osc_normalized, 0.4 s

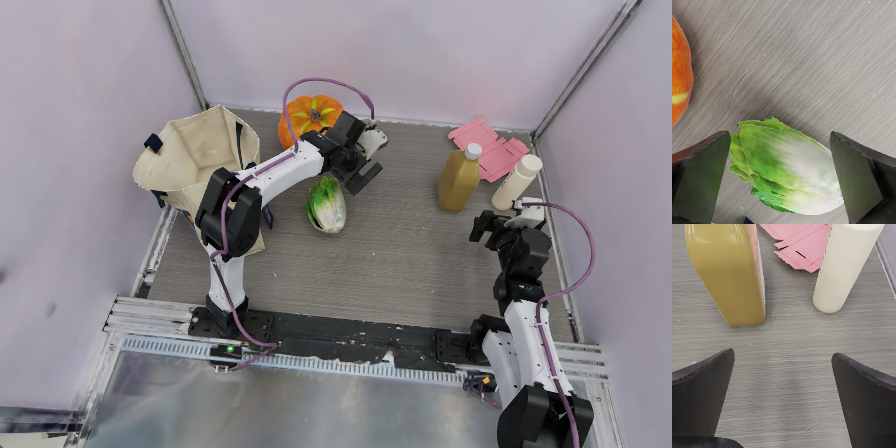R 287 -332 148, 97 -6 -25, -6 -100 1, 87. L 399 46 140, 49 -36 -80, -71 -69 -13, 87. Camera -196 45 929, 49 3 -87, 9 -100 2

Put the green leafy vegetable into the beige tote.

[0.000, 0.000, 0.000, 0.000, 0.000, 0.000, -1.00, 0.041, 0.034, 0.046, 0.142, 0.001, 0.419, -1.00]
